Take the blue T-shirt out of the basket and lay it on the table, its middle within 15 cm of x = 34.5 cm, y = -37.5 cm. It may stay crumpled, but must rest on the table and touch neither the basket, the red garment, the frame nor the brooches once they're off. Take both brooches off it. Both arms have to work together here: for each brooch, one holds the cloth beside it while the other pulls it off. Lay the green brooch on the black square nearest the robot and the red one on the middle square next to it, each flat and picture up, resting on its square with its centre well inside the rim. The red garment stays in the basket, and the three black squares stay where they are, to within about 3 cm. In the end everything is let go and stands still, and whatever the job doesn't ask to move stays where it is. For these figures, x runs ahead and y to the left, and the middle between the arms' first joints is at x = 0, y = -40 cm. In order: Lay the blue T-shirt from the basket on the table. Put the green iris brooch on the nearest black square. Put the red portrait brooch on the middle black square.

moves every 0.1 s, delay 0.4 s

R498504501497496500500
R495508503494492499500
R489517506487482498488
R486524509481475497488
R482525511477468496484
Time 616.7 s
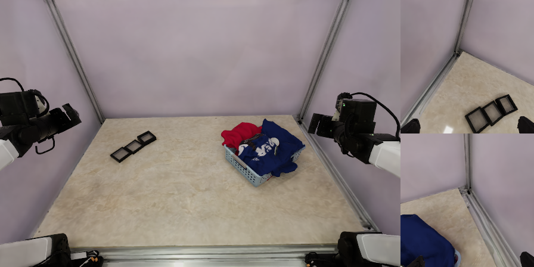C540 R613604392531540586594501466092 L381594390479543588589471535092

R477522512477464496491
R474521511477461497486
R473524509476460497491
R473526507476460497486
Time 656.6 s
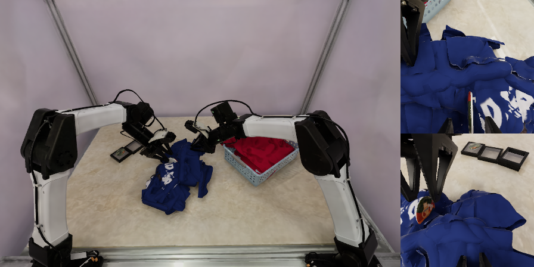C540 R488636394419558509517507598011 L469635382569570480468504405029

L501503498
L501498499
L500497500
L500497500
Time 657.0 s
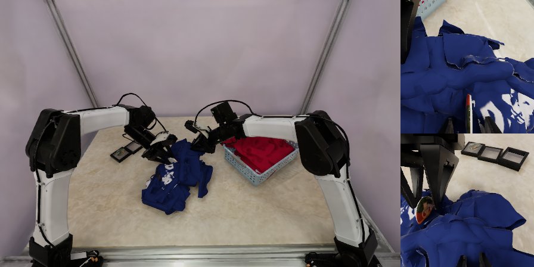C540 R488636394419558509517507598011 L469639381569568476468499405029

L500498500
L500498500
L499498500
L500498500
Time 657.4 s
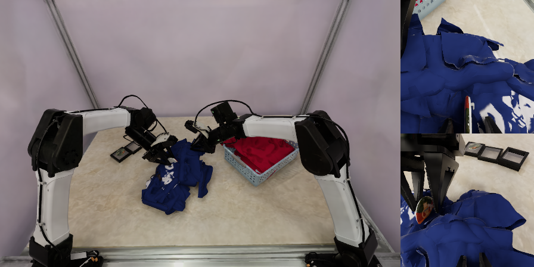C540 R488636394419558509517507598011 L470640380570567475469497405029

L500498500
L500498500
L500498500
L499498500501500500471
L499498500501500500471
L499498500501500500485
L499498500
L499498500
L499498500
L499498500
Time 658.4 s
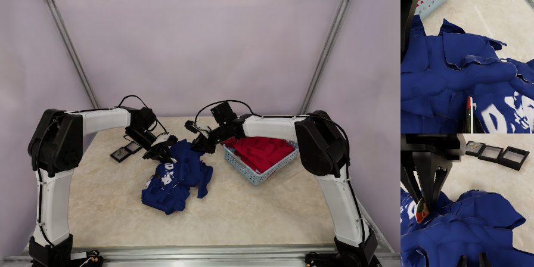C540 R489636394420559509517507598011 L470640381570567476469498405005

L499498500
L499498500
L499498500
L495495499
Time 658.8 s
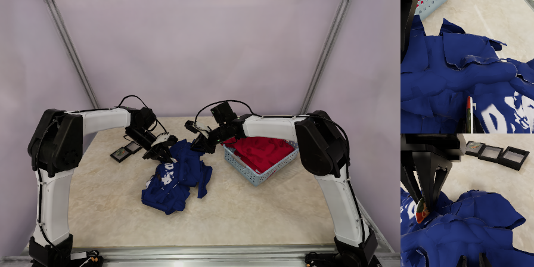C540 R489636394420559509517507598011 L470640381570567476469498405005

L492492498
L483486496
L474481493
L463479491
R504504502499502497490 L455479491
R508506504498503496490 L460484491497499502497
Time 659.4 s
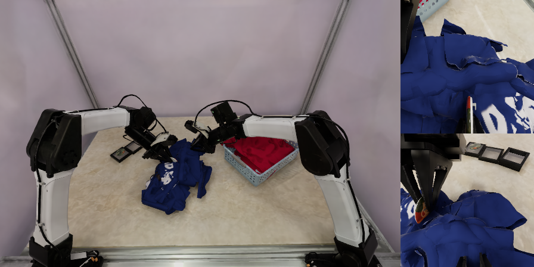C540 R488636394419558509516507598011 L470639380570567476468500405005

R509506504498503496490 L460491491496499503497
R503501502 L470497490496501503497
R497497500 L475501490496503503497
R495496498 L477501492497502503497
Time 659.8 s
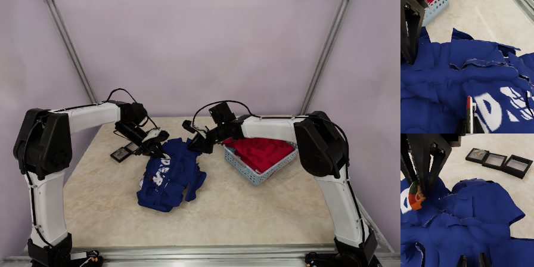C540 R486635393418557508515507599011 L462631379572566478469502405005

R495496498 L478500494498502502497
R495496498 L481500496
R496496499 L484500497
R497496500 L486500497
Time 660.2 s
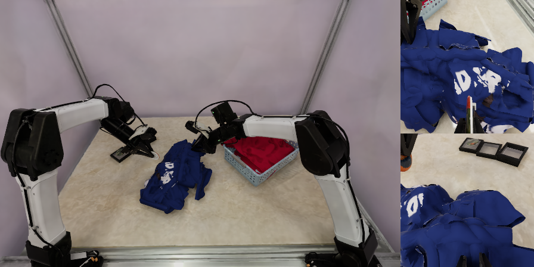C540 R489637394421560510518508598011 L454628378572566477469500405005

R497496500 L486500498
R497496500 L485499498
R497496500 L486499499
R497496500 L489499499
